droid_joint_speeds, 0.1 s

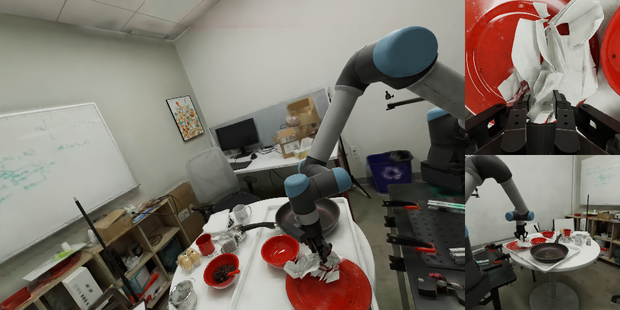R joints -182 -46 96 -140 -90 -22, 649 113 87, 0 0 -100, 35 -94 0, 27. Camera 795 666 650, 2 -98 -21, -93 6 -35

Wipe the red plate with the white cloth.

[0.23, 0.05, -0.10, 0.05, 0.00, 0.23, 1.00]
